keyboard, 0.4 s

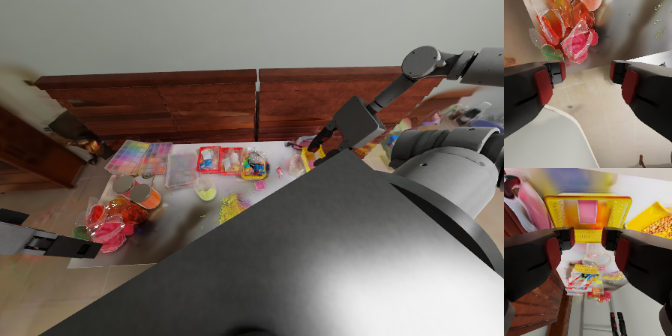R 310 647 464, -40 92 -6, 14 0 -99, 73. L -510 510 55, -1 100 -1, 97 1 -23, 106. Base. Head -32 58. Camera 726, 0 85 52, 100 0 0

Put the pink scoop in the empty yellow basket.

R> a13 r51 s4 i1 e1 l9 z33 B 0 0 -0.1
